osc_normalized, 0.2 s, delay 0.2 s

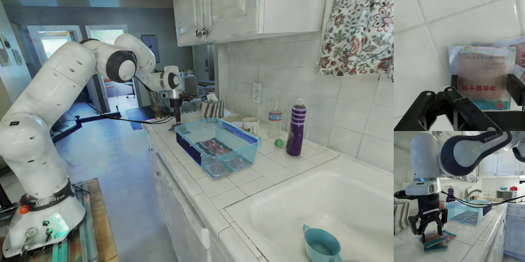R 631 319 27, -2 -8 -100, -39 -92 9, 64. Camera 156 -695 438, 47 79 -38, 84 -53 -7

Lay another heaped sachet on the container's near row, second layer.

[-0.047, -0.032, 0.082, 0.011, -0.001, -0.056, -0.23]
